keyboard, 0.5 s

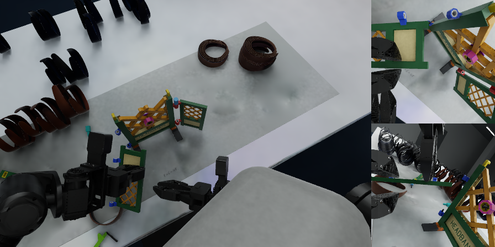R -85 724 81, -93 28 24, 36 81 46, 26. L -144 697 132, 35 85 39, 93 -26 -26, 14. Camera 872, 0 93 38, 100 0 0

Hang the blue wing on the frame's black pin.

R> a4 f2 s4 k1 L> d6 r3 w6 i1 x14
